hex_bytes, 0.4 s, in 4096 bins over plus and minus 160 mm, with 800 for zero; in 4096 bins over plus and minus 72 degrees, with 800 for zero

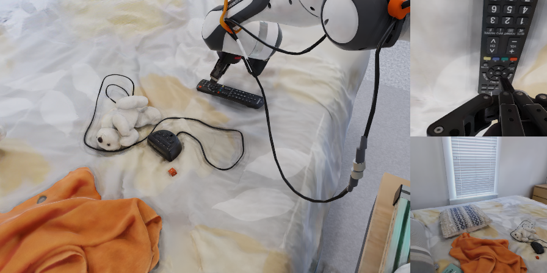R 27 795 920, -33 93 13, -43 -3 -90, 0. Camera 840, 0 75 66, 100 0 0

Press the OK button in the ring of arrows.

81B7FB834800800800FF8
